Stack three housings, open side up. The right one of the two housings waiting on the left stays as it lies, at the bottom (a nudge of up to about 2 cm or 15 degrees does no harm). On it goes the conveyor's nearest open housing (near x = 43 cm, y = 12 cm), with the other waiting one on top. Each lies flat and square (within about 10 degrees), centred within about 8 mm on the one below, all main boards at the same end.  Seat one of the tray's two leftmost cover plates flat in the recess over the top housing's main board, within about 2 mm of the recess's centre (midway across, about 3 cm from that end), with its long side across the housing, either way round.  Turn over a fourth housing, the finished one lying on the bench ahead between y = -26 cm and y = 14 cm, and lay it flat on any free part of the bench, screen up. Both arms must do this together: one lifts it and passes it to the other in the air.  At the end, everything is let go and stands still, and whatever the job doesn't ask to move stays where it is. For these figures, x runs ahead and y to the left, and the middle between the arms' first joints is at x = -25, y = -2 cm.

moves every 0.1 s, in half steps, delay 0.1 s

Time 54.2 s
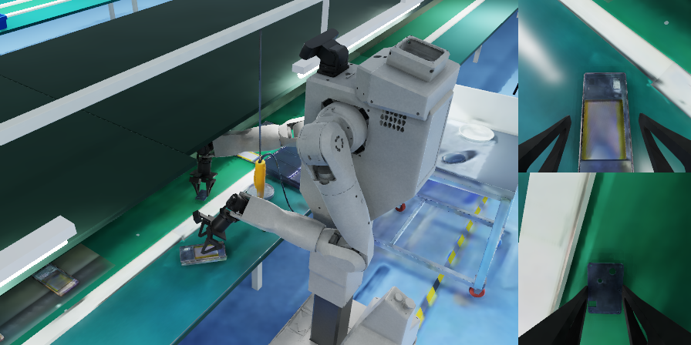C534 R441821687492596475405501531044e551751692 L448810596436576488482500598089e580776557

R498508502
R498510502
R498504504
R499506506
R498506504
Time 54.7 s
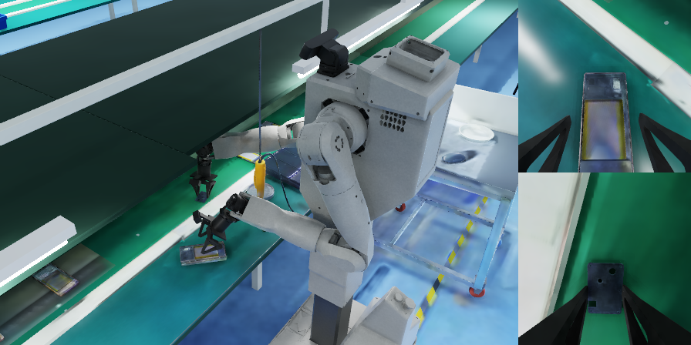C534 R440823687492596475405501531044e551751691 L448810596436576488482500598089e580776557

R498504504
R498502504
R498502504
R498502504
R498502504
R498502504
R498502504
R498502504
R500502504
hold
R500502504
R500502504
R500502504
R500502504502500502524 L496496526500516500500
R500502504500500502524 L495492553500532500500
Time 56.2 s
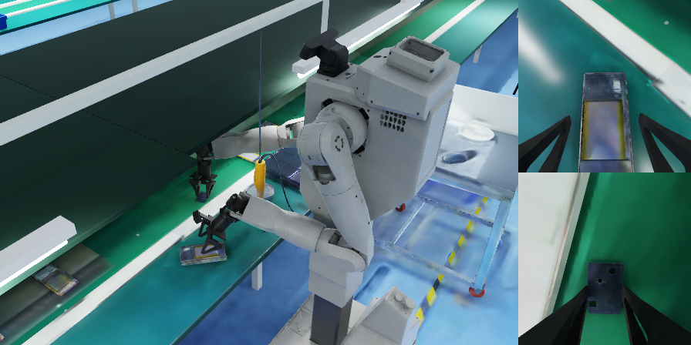C534 R440823687492596475405500531047e550751691 L448810597436576489483500598089e580776556

R504502502500500498516 L492488567500542500500
R510504495 L485486558500540502500
R510472497 L483486554500538504500
R510442501 L487486551498538502500
R497440506 L489490535498526502500
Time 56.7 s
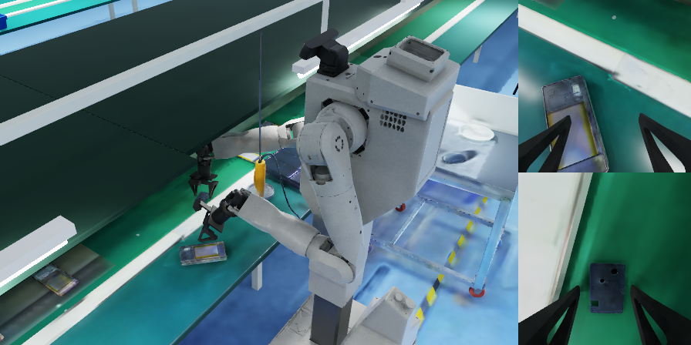C534 R441822686494596475405502530067e552751692 L447807613436576511516499599089e570779546

R516450523495506509500 L489490531498522502500
R537452533487510511500 L491492539500526502500e440504457
R554458539485512509500 L494494547500530500500e429502450
R572486544488512503500 L485490535498526502500
R573490534486512505500 L483490530498524504500
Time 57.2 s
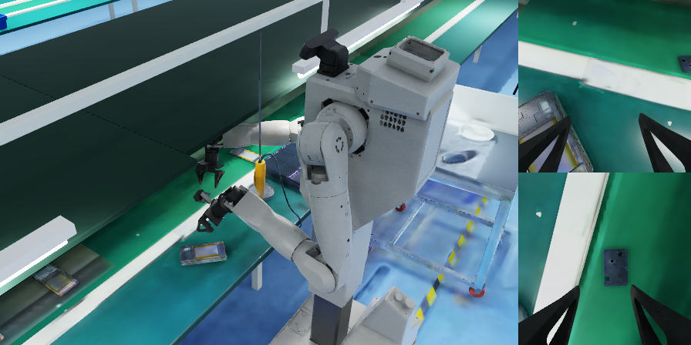C534 R447811690487594468406499535067e562753699 L448806623441577525537498593089e559780537

R569486528485510507500 L489490539500526502500e416494453
R546488522490508505500 L497494528498520500500e426492454
R549488528492508505506 L486492519496518502500
R555482527491508507506 L480490526498520504500
R563476527489508509500 L489494539500526502500e402480459
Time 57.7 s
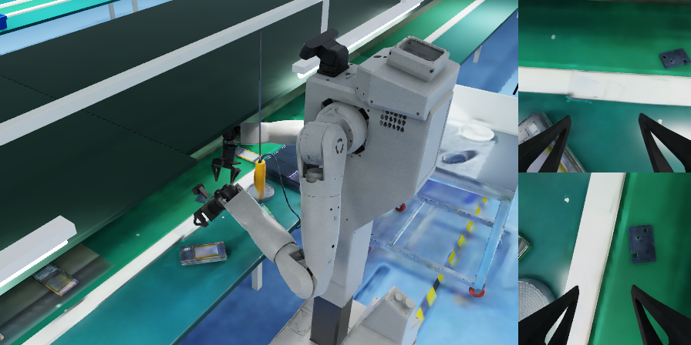C534 R464810696482589459409501542070e581758705 L446804631446576536554499584089e541778527

R549490530494506505500 L492496527498518502500e410478458
R553494527496506502508 L484494522496520504500e402472459
R554486523496506504508 L476492526496522504500
R562476523493506507505 L479492534500524504500
R548488526496504504500 L484492526500516502500e416470477
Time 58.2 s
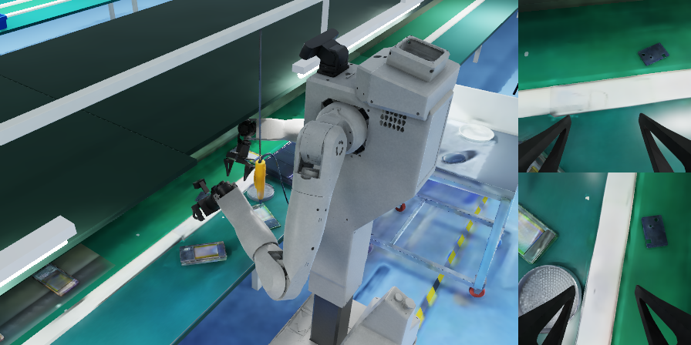C534 R478807700477585454411501546079e597759708 L445804640454577545570500572089e522774520

R553492527498506502507 L491498529498520502500e404460478
R556486523496504504507 L483498532496526502500
R556480519495504507500 L469492531499524506500
R553488527498504504500 L470490545499528506495e396452505
R544490524498504504500 L485500556498536502495e383442514
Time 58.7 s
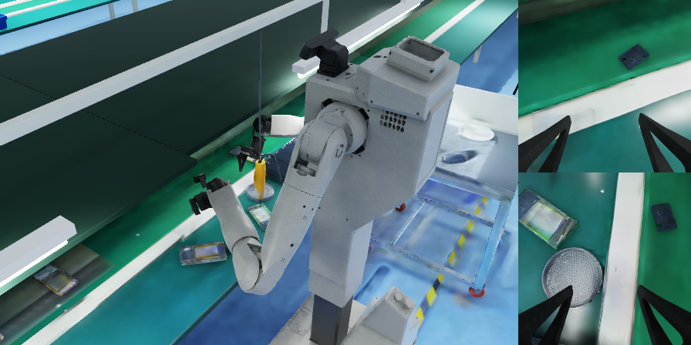C534 R492805705473583451413501549085e612758710 L445805649464577553583500556088e503766519

R529486513 L484506564496544500494e374434525
R519486510498502504500 L466502569496546504500e373432541
R509488509498502502505 L461500578496550504495e375430557
R505488508500502502505 L465506585496554504500e378430571
R499488506 L470510591494560503494e381428585
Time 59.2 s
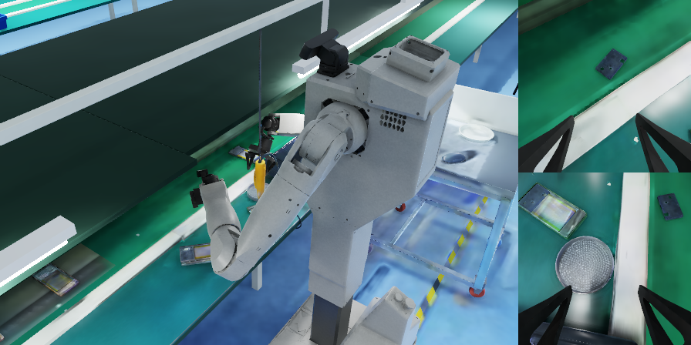C534 R499805708472582450414502551088e620756711 L446807661480578559595499532079e484757524

R494488505 L468512595494564503500e386426598
R492488505 L465510600494566503495e390426612
R492488505 L463512606492570503500e397426628
R492488505 L463512608492572505495e406428639
R494490505 L472508609494572503500e419434646
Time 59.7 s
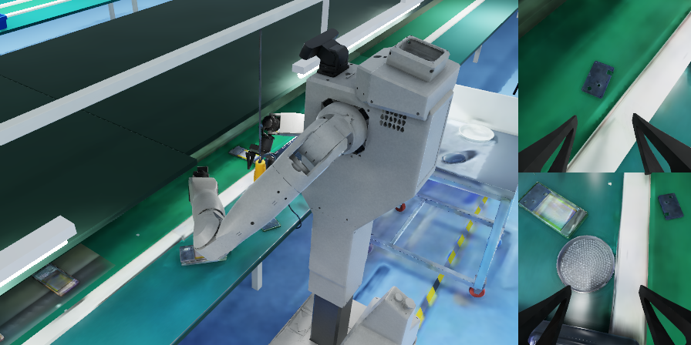C534 R499805708472582450414501551089e620756711 L444812672498580560600499504071e471749536

R496494504 L474504593494562505500e433442628
R498498502 L473508577494550505500e452454613
L473510561496538504500e468466593
L476508546498524504500e484480570
L489504529500510502500
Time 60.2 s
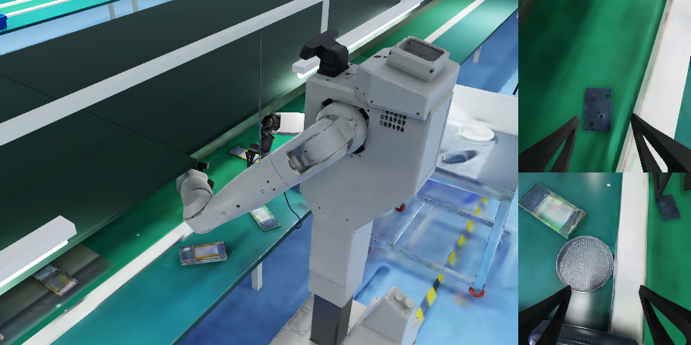C534 R499804708471582450414501551089e621756711 L441816686517582555596499472068e462742554

L503510512
L506520501
L500520498
L504516500
L506514501
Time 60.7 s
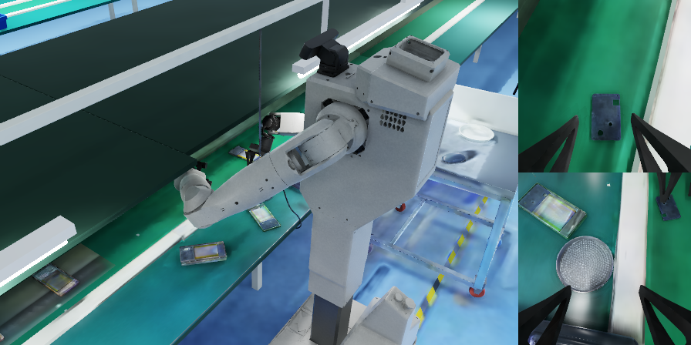C534 R499804708471582450414501551089e621756711 L440818688518582555595500469068e462742559

L506516501
L504512500
L506506499
L504504502
L504502502
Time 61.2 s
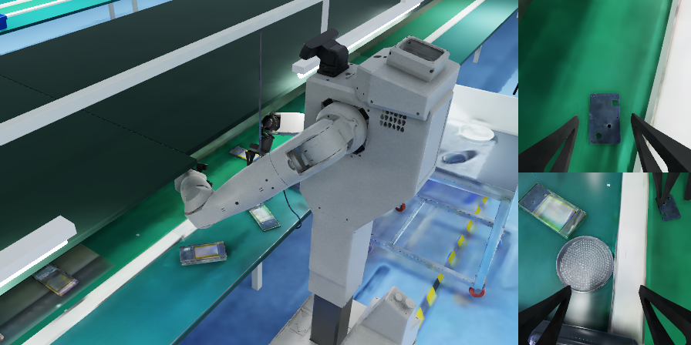C534 R499804708471582450414501551089e621756711 L440820688518582555595500469068e462742560

hold
L504502502
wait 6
L500506500
L500512500
L500512500
L502512500
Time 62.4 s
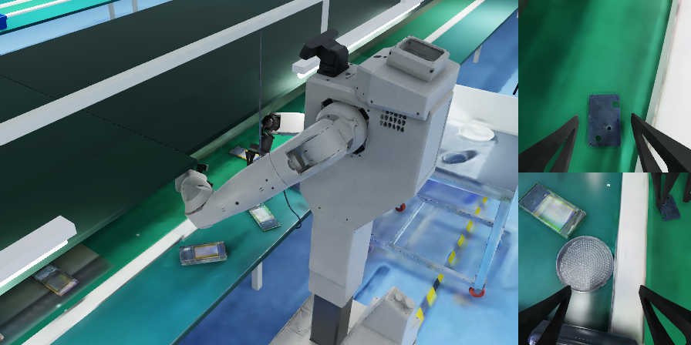C534 R499804708471582450414501551089e621756711 L441821688518582555595500469068e462743560

L500514502
L500510502
L500510500
L500510500
L500506500
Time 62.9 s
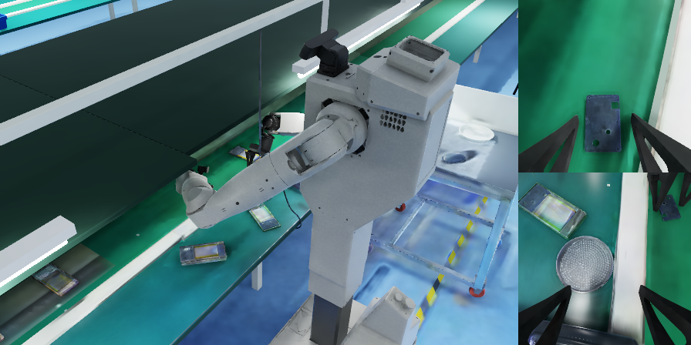C534 R499804708471582450414501551089e621756711 L441823689519581555595500468068e463744561

L498506500
L498506500
L500506500
L500506500
L500506500
L498506500
L500506500
L500506500
L500506500
L500506500
L498506500
L500506500
L500504500500500502495
L500502500500500502495
L500502500498500500491
L504502498498500500491
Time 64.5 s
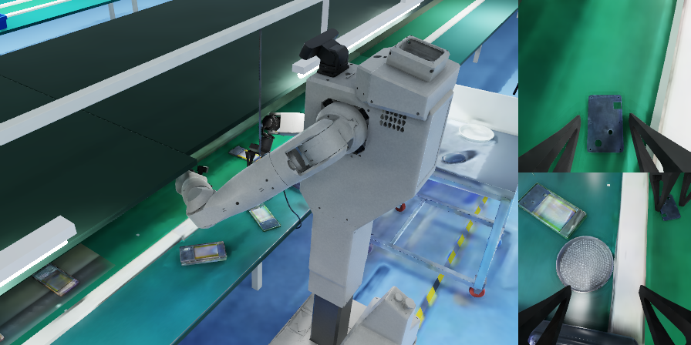C534 R499804708471582450414501551089e621756711 L440823689518581555595501469062e463744561

L504500498500502500491
L508502497500502498491
L508502495498502496491
L506502495498500496491
L506502497500500498491
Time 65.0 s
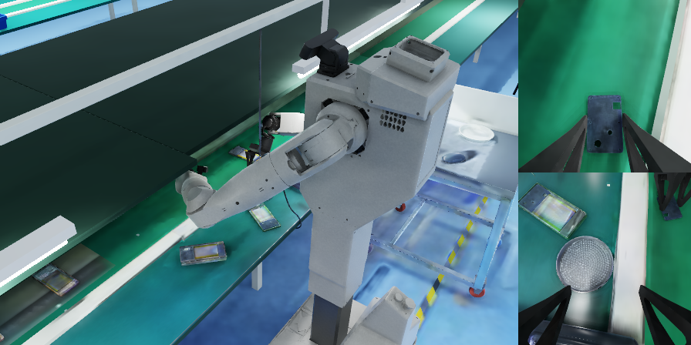C534 R499804708471582450414501551089e621756711 L440823689517581555595502468045e463744561

L504500498500500498491
L502502496500500498495
L504502498500500498495
L502502498500500500495
L502502498500500500506
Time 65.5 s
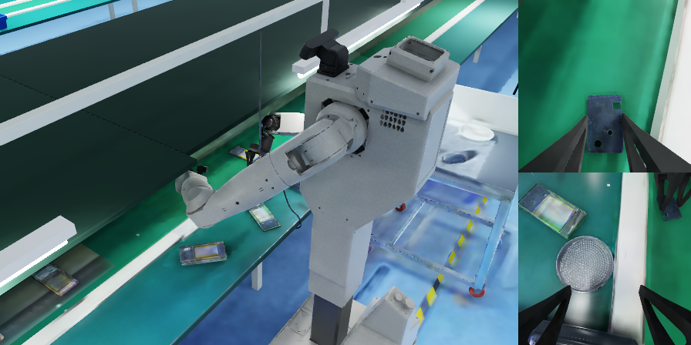C534 R499804708471582450414501551089e621756711 L440823689518581555595501468044e463744561

hold
hold
L502472500
L502442500
L495420484502496502500
L473410466505492506500
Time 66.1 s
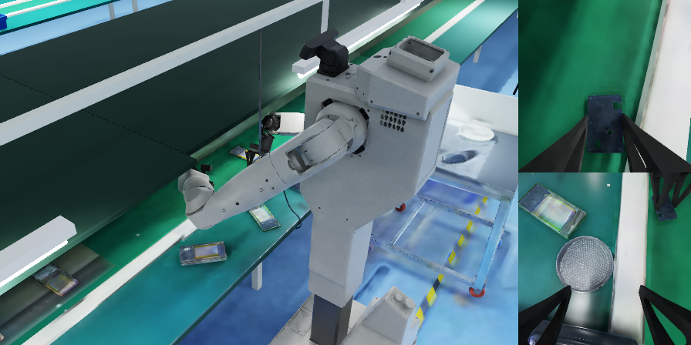C534 R499804708471582450414501551089e621756711 L446820688521582554594497467044e463743558

L463430443505488506500
L467462427503486506500
L477482418502484504500
L489494441500490502500
L487490445502490502500
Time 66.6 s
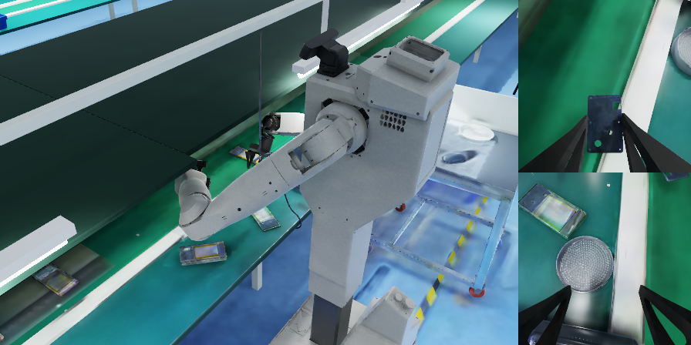C534 R499804708471582450414501551089e621756711 L443809674516581557597499475044e461739541

L479480442504488504500e514496434
L482470433506488503500e517492422
L479490442500490504500
L482498437498488504500
L483486439502488504500
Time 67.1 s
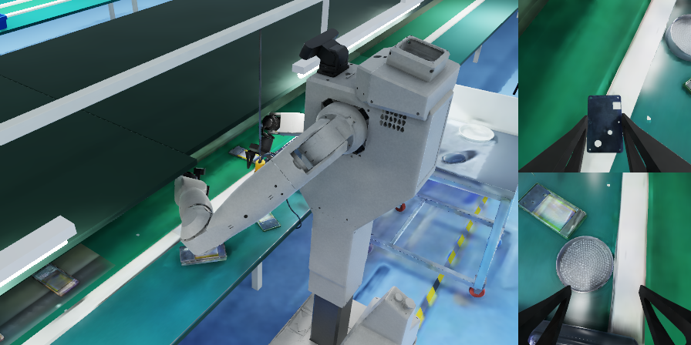C534 R499804708471582450414501551089e621756711 L442807659511580559599499483044e464738525

L488476433504488504500
L477488444501490506500
L475492440501488506500
L478486438502488504500
L488482431502488504500
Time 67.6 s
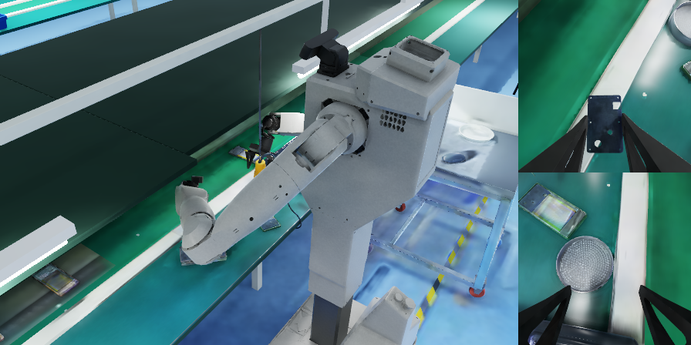C534 R499804708471582450414501551089e621756711 L442806646507580560600498491044e467734512

L481492443498490504500
L477494444501488506500
L479490440503488506500
L486488431502488504500
L481496441498490504500
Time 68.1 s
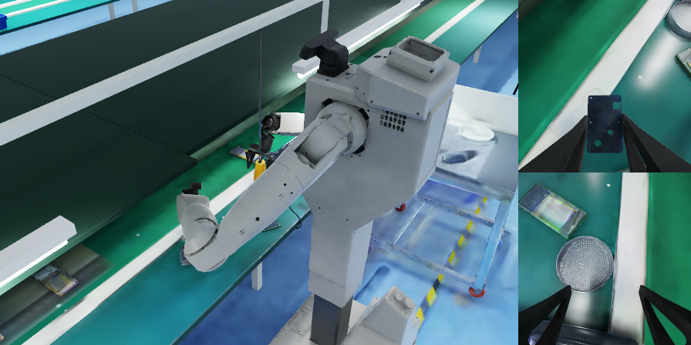C534 R499804708471582450414501551089e621756711 L443805631502579561600498499044e471728500

L479496444499490506500
L477490442501488506500
L484490433500488504500
L481498441496490504500
L479498442497490506500
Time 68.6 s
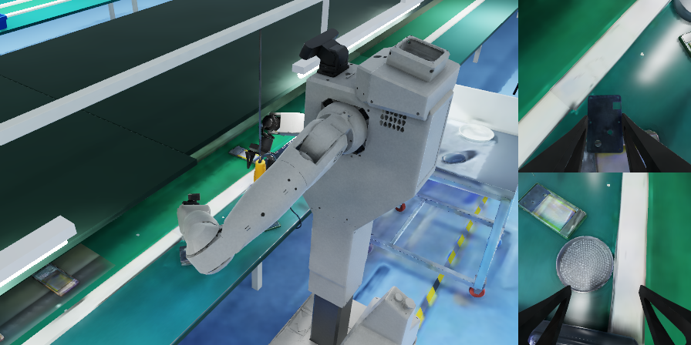C534 R499804708471582450414501551089e621756711 L443807615498581559600497507044e474719489

L479490444501488506500
L483490443501490506500
L479496446497490506500e513468471
L479498462499492506500e512480481
L485504471500494504500
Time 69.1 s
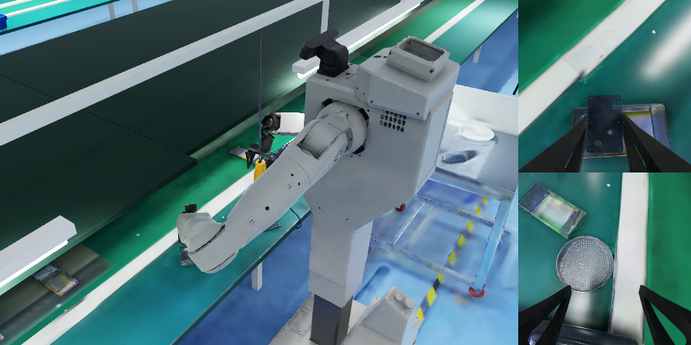C534 R499804708471582450414501551089e621756711 L441807602492582557599499515044e477711481

L494510472500496502500
L486502479500494504500
L481494488501496506500
L478496498501498506500
L480500504503498506500
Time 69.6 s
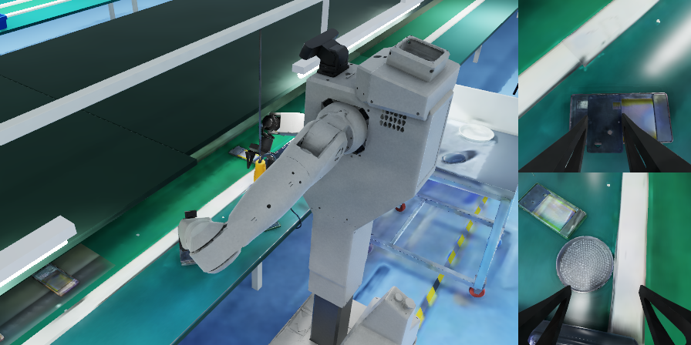C534 R499804708471582450414501551089e621756711 L442810597492582556598498518044e478709479

L480504506503498506500
L482502506
L485502507
L483502508
L483498508
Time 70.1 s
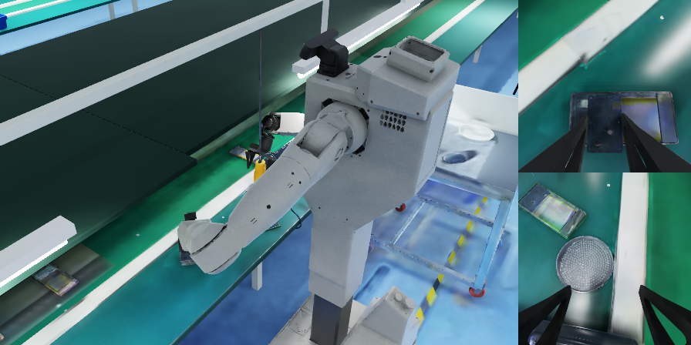C534 R499804708471582450414501551089e621756711 L442812596491582556598498518044e478710479

L483496508
L485492507
L485490507
L483490508
L482490506
L486492505
L490494503
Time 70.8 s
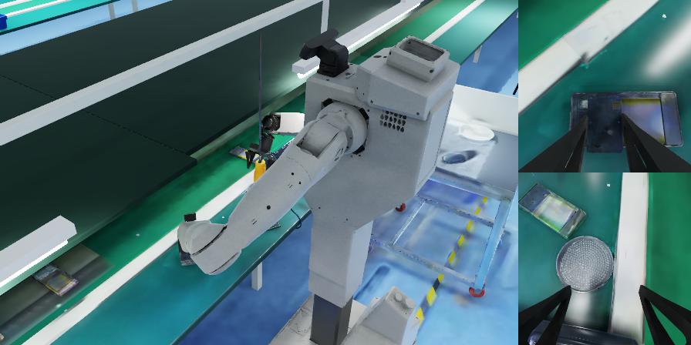C534 R499804708471582450414501551089e621756711 L441813596491582556598499518044e478710480

L492496503
L494496503
L496498502
hold
hold
